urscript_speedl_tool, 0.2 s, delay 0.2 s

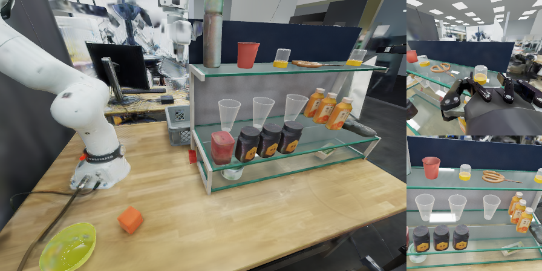R 747 42 753, -61 13 78, 79 0 62, 73. Camera 537, 1 55 84, 100 -3 0

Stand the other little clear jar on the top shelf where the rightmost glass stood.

speedl(in_tool([0.024, -0.021, -0.069, 0.00, 0.00, 0.00]), a=5)
rq_move(47)
